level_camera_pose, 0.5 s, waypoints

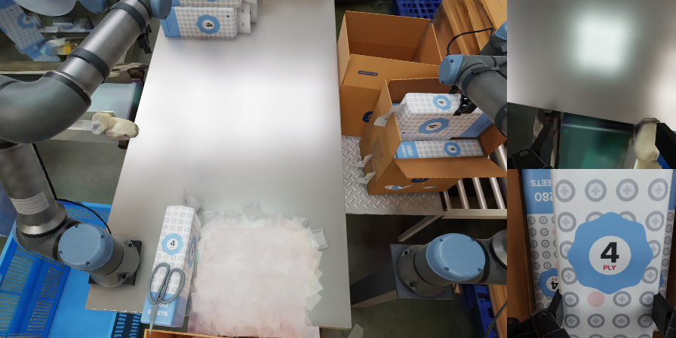R 666 939 704, -1 100 0, -2 0 100, 74. L -350 820 871, 0 100 0, 13 0 -99, 88. Camera 1415, -1 90 44, 100 1 0
R666735426499600500498500600074 L412705468500600500513500401088

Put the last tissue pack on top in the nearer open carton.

R667744426499600499498501600033
